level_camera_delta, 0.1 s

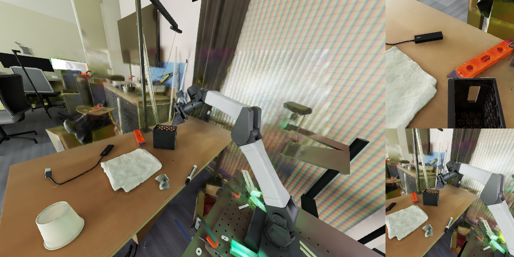R -75 252 570, -84 55 -1, 0 2 100, 41. Camera 438, 5 43 90, 99 -12 0

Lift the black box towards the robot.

R485501504502503501493
